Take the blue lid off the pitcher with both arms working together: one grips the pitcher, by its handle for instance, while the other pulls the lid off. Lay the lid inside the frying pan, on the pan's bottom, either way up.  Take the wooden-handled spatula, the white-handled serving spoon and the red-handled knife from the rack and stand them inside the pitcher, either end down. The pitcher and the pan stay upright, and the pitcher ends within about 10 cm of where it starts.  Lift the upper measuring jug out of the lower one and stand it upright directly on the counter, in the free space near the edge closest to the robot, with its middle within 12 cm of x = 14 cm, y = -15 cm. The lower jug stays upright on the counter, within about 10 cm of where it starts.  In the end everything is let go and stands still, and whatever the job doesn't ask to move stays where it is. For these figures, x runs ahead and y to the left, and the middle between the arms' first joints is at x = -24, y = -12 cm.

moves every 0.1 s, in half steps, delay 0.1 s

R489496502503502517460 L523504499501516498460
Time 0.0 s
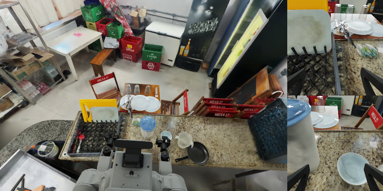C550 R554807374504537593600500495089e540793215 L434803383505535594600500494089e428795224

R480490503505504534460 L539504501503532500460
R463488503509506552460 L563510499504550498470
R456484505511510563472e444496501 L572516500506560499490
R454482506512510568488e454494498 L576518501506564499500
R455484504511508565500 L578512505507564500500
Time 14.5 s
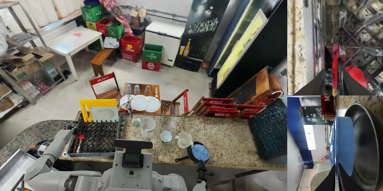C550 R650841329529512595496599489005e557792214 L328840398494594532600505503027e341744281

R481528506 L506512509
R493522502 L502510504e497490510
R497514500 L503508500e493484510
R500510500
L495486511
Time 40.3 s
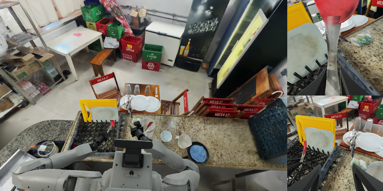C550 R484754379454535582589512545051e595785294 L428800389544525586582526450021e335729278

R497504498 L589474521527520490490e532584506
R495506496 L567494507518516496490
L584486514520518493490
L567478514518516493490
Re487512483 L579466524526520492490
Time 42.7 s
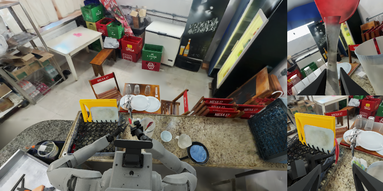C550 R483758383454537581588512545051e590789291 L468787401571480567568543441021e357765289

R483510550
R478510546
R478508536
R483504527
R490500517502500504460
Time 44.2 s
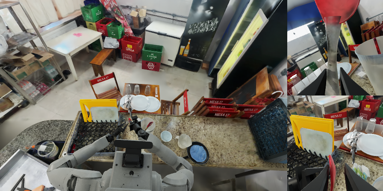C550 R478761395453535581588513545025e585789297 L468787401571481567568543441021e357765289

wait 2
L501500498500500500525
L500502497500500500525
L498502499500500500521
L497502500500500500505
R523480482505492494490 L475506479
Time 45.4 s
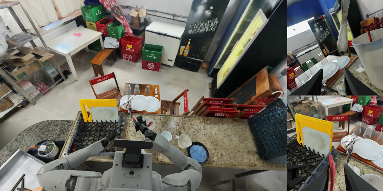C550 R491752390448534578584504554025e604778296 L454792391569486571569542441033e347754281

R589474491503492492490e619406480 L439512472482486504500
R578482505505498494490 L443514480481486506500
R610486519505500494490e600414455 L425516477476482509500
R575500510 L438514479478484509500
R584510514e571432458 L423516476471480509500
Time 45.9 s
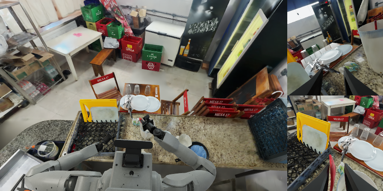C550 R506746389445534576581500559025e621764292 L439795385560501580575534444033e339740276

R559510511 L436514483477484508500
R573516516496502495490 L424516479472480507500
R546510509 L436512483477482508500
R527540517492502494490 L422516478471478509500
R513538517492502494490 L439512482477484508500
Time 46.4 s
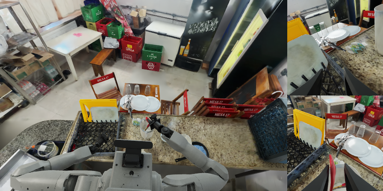C550 R519748393446536576581499558025e631754286 L422798381544523587583527450033e333723274

R506556522488500493490 L425516477471480509500
R505536514492498494490 L439512482477484508500
R487562525489498492490 L419514478470478510500
R489554519492500491490 L440510483480484507500
R477580528484500491490 L419514475471478509500
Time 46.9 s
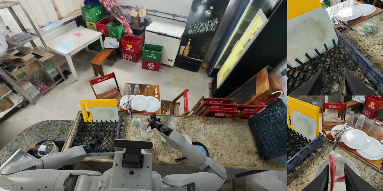C550 R519763399449547572582500558025e627757290 L405802376528546584589522459033e330706273

R473598530479500487490 L389522468458470514500
R476612539477500483490 L365526461448464517500
R475600534477500483490e458522554 L362518465453464517500e507402515
R480590527477500483490e465508554 L366516469452464514500e507422518
R484574528481500486490 L355528458444460516500e508438516
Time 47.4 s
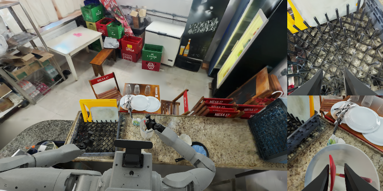C550 R512791403456567559581501559025e617765299 L379807369501577564596517478033e330689274

R490572530482500484490 L351534450444460516500
R492568521483500485490e477496545 L362526458451464516500
R490558510485500489490e488484541 L373526464452464514500
R496538509490500493490 L399534478463472513500
R502524514495502494490 L422548485473478510500
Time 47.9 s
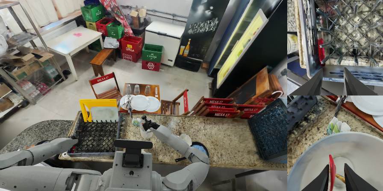C550 R509806406462579549581502559025e612764309 L343814358473594520596528499033e331687276

R505516511496502495514e505476526 L458566489481486506500
R502514501497500498511e514466525 L480574490485492504500
R504498505500498500510 L498560496492498501500
R511486513 L501540496
R511492508e515470516 L497518500497498500500
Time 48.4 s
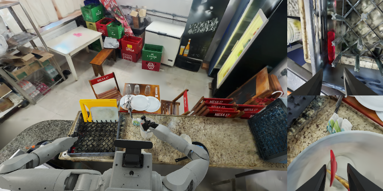C550 R509809408465580548581501559034e612761313 L338828356469595508595531502033e330702276

R504502498e516466519 L494506505
R508498503 L495502506
R508492509 L503502502
R501504496
R499506494
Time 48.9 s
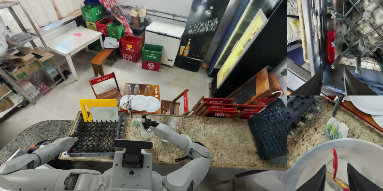C550 R510808409464580549581500559034e614757315 L336828356468594507595532503033e330705275

R502506497
R502500501
hold
hold
hold
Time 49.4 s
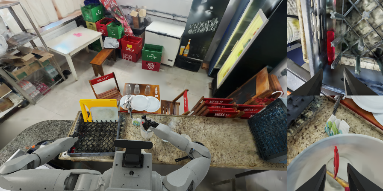C550 R510809408465580548581500559034e615756315 L337829356468595507595532503033e330706275

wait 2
R503474492 L496510502
R509446484 L492518501
R515414466506500502500 L488532503
R522394457511502505500e557444477 L486538502500502500500
R521406431519502511500e571442450 L485548504
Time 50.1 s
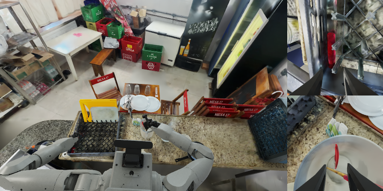C550 R512794403463578551582501558034e620752311 L334833357467594507594533502033e331711275

R524414421528504516500 L486552502
R521440421525506516500 L486554502
R516462425519504514500 L488552503
R511478448513502509500 L489544505
R506488468506502505500 L489536505
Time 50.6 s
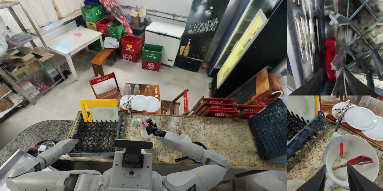C550 R516777386456560567584500555034e633743298 L330845359467594508595533502033e333722274

R502494484 L492526504
R500496490503500502500 L493520502
R501498496 L497514500
R499502494 L498510499
R500504497 L498504499
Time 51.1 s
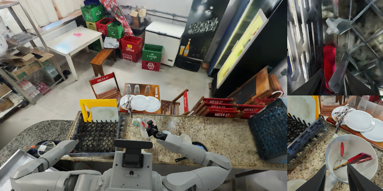C550 R516776385456558569585500553034e635742295 L329849360468594508595532502033e334727274

R497502498
R497502498
hold
L495504496
L489506495
L486510492
L489512492
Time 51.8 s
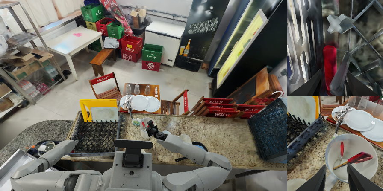C550 R516776385456558569584500554034e635742295 L328850359468595508595532502033e334728274

L494514495
L494516495
L495516496
L495514496
L494510498
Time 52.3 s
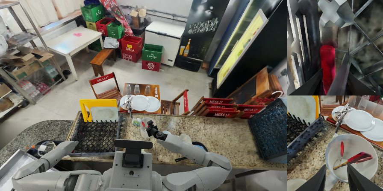C550 R516776385456558569584500554034e635742295 L328854358469595507595531502033e335730274

L493506500
L496504499e498494509
L496502499e498492509
L493500502
L493500502
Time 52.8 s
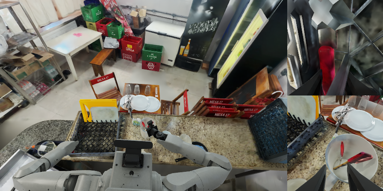C550 R516776385456558569584500554034e635742295 L328854358468595507595532501033e335730274

L494502501
L494502498
L494502501
L494502501
L494500501
L494500501
L494502501
L494502501
L494500501
L494504501
L494508501
L494506501
L494506501
L498506499502500501487
L503504500502500501487
L507506498500500500491
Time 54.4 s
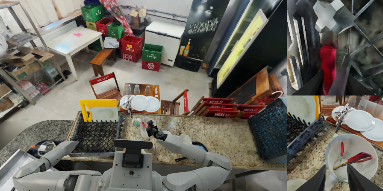C550 R516776385456558569584500554034e635742295 L327854359467594507595533501024e335730275

L510506497
L508506499
L508506499
L507506498
L507506498
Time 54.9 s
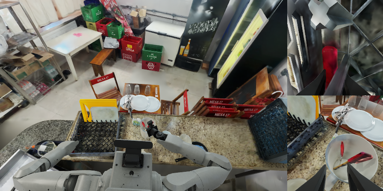C550 R516776385456558569584500554034e635742295 L328854359467594507594533501022e335730274

L507496498501500498512
L504486498501500498512
L496492495500500500508
L489502495
L494510495
L500514497
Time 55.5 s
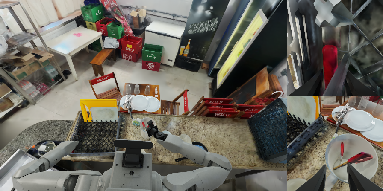C550 R516776385456558569584500554034e635742295 L327853359468594508595532501033e335729275

L501512498
L502510497e500498510
L501508498e498494509
L500508497
L500506500
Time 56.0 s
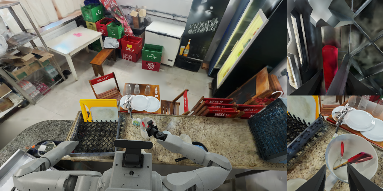C550 R516776385456558569584500554034e635742295 L327854358467594507595533500033e335729276

L501508498
L501508498
L501508498
L501508498
L501506498
L501508498
L501508498
L501508498
L501508498
L501508498
L501508498501498498487
L501510498501498498487
L498508499502500501492
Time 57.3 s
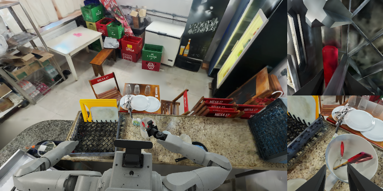C550 R516776385456558569584500554034e635742295 L328854359469595507595531501026e335729276

L497506498502500501495
L497506498502500501495
L497508498502500501495
L497506498502500501505
L497508498
L497506498
L497508498
L497508498
L497506498
L497506498
L497508498
L497506498
L495506496
L497508498
R478478496503502502508 L494492498502500501490
R456458492508504506508 L492478497
R423428486515502513505 L492464497
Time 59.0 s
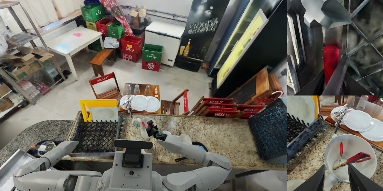C550 R514773385458556572586499551041e632744297 L328854359469595508595531501025e334726275

R400412481519502519500 L487450498502500501490
R397406481519504519500 L488430499511502495490
R394408482519504519500e413582555 L492414501517506490490
R409418485517502515500e411580544 L502410504520510490490
R420432484515502513500e412576535 L514412508523510492490
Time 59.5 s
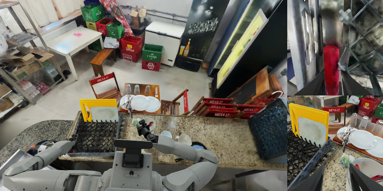C550 R493751382455537581588502548041e620756308 L327840359475595519597526501025e331712274

R439460482507500510500 L557430514527516490490
R461476486502500507500 L591446522528520489490
R487488498 L623458526531524485490
R496492502e478530489 L635466525532526484490
R499496502e479534482 L637462529532526484490
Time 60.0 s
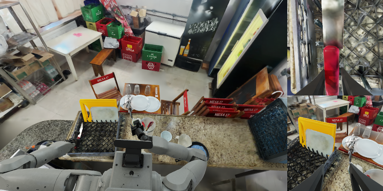C550 R484745380454532583588504548041e608766312 L351826367491587548598515490025e330697274

R495504496 L636460531533526485490
R492516491 L635460532533526485490
R498504499 L637460536533526485490
Re484528478 L641462534535524483490
Re477534473 L643460535535524483490
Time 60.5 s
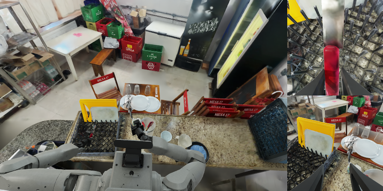C550 R484744380454532583588504548041e606770309 L383817375515569571595510471025e330703273

R497506498 L643460535535524483490
R494508495 L643458538536526482490
R504494505e483524480 L643458538536526482490
R505492506e479530475 L640460536533524482490
R498504496 L589472521519514487490
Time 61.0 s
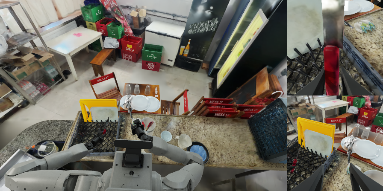C550 R485743381455530584589504546041e603774306 L417808384540542582587510452025e333722274

R493512492 L583472522519514487490e521574498
R504496505 L553478516516510495490e516552495
R505494506e483522480 L576476521522512491490
Re481526479 L571496505512512491490
R496506495 L588484512517516487490
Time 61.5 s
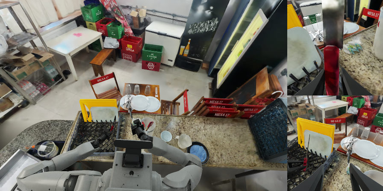C550 R484744380454531584588504547041e600777304 L435802389551526582583512445025e338738275

R498504496 L567476517517512490490
R503496502 L576460528523514489490
R505496504e487516483 L563472522516510492490
Re486518482 L578472522520514490490
R497504498 L563478516516512492490
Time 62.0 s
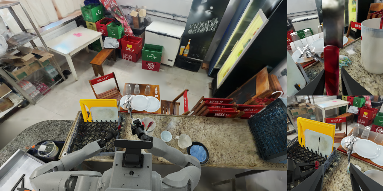C550 R485744380454531583588504547041e598779302 L451797393561510578577516438025e346753278

R495504496 L582468520520514490490e549568518
L561476515516510492490e541554512
L569478514517512490490
L575474520518514489490
Re489512487 L556474519513510492490
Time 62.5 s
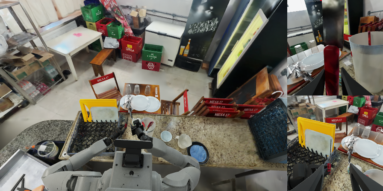C550 R483745379453532582588505548041e597781301 L468794396570495571570520432025e355765281

Re489512487 L533478512509506494490
L515486503
L509492502
L507494500
L504496501
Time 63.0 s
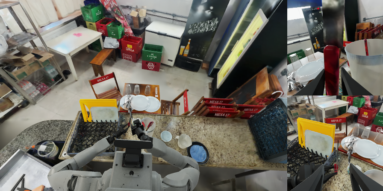C550 R484745379454532583588505547041e596782300 L472791398572491569569521431025e360769284

L506496499
L504494501
L503496500
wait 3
R497504515
R493508530
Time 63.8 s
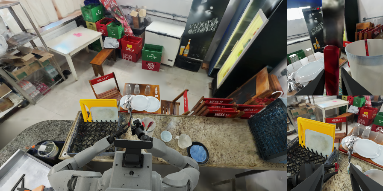C550 R483745379453532582587505548041e595782300 L472791398572491569569521431025e360769284

R488514543
R485512551
R479512549
R478512546e470508518
R481508536e475508511
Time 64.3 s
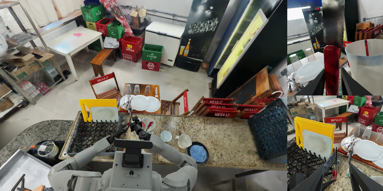C550 R479749390453532582588504548041e592782304 L472791398572491569569521431025e360769284

R484508525
R490502517502500501460
R496498512502500501460
R498498506502500501474
R500498503502500501495
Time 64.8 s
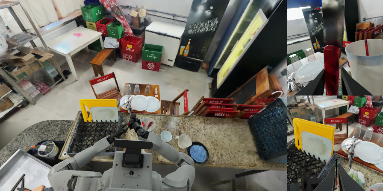C550 R477751394453532582588504548003e588783306 L472791398572491569569521431025e360769284

hold
hold
hold
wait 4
R500498500499500502508 L500500500500500500521
L498500499500500500521
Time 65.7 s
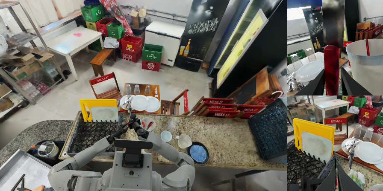C550 R477751394453531582587505548003e589783306 L472791398571491569569521431030e359769284

L498500499500500500515
hold
R527482487501494496500 L483498480
R551464475502488494500 L463496463
R594444470506486492500 L435500440
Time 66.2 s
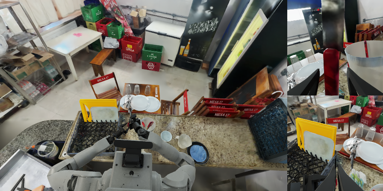C550 R479748391448533579584505554003e594780305 L471788395572489568569521431044e356765282

R622440473507488490500 L418504430
R643456484500490490500e662388448 L421506435
R663466491497494490500e672364428 L434506444
R682472502494496491500e676346409 L457502464
R700470508496498492500e678326390 L475500477
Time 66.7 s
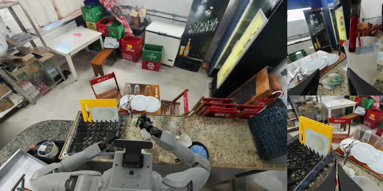C550 R500740390445533577581502558003e616766298 L454789380572491569569522431044e345751274

R688496511493500490500e656338389 L485500489
R672524512490500490500e634352392 L489498495
R632578520485500487500e590402415 L492502497
R594624527482500484500e549452440 L494502501
R555658533480502483500e508504469
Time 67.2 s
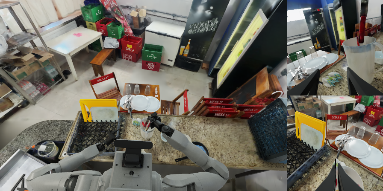C550 R522747393445540574580500560003e631753288 L453789379572491569569522431044e343748273

R511656528481504486500
R471618519485498494500
R466590520488498496500
R480578535490502493500
R482578539489502492500
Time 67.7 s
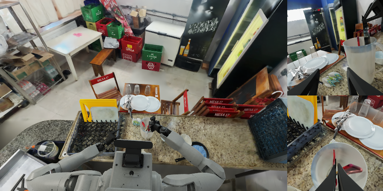C550 R521780398451555567581500559003e626759288 L453788379572490569569522431044e343748273

R481574533489500492500
R480560527490500493500
R482550524492500494500
R481544523492500494500
R486534522494500495500e486500532
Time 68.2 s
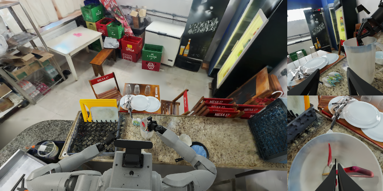C550 R517797405455564562581500558003e619766294 L453789379572490569569522431044e343748273

R487526518495500496500e492492531
R497508515498502499519
R504498515501502498519
R502498507500502500512
R503502502
